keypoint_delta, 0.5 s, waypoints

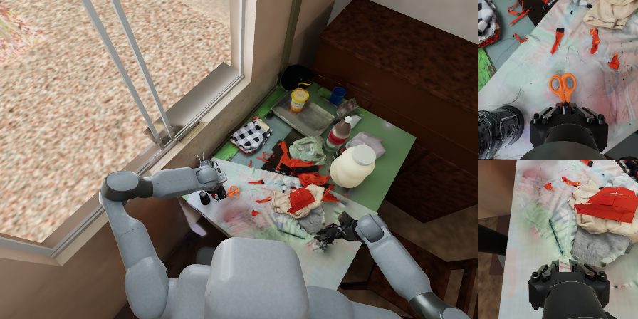R 365 1209 224, -39 92 7, 60 20 77, 25. L -60 1268 441, 27 96 10, 35 0 -94, 16. Camera 1305, 1 89 46, 100 -1 0

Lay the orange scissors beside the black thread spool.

R459531520520506479492499486 L500526500496499513507499484
